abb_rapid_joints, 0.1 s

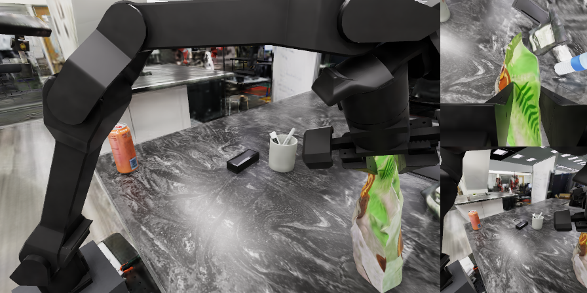R joints -52 120 120 -56 -20 -60, 371 -375 206, 59 -20 -78, 14 -93 34, 20. Camera 10 -374 388, 66 60 -45, 66 -75 -4
MoveAbsJ [-51.5,119.8,120.1,-56.4,-19.8,-60.5], vmax, fine, tool0;
g_MoveTo 20.3;

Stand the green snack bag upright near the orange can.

MoveAbsJ [-50.9,119.4,119.7,-56.3,-19.8,-60.4], vmax, fine, tool0;
g_MoveTo 0.0;
